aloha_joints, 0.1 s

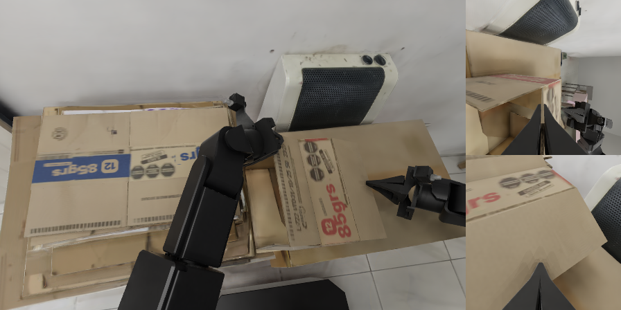R joints -18 29 30 -91 -33 30 35, 446 -86 179, 48 71 -52, 84 -54 4, 0. L joints 41 -30 -40 73 104 15 -55, 550 137 234, 31 -80 -52, 0 -54 84, 2. Camera 315 322 733, 38 -15 -92, -12 -99 11
[0.711, -0.529, -0.691, 1.279, 1.819, 0.261, -0.961, 0.02, -0.321, 0.501, 0.523, -1.592, -0.580, 0.524, 0.604, 0.00]

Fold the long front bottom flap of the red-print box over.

[0.711, -0.529, -0.691, 1.279, 1.819, 0.261, -0.961, 0.00, -0.290, 0.464, 0.539, -1.537, -0.529, 0.528, 0.514, 0.00]
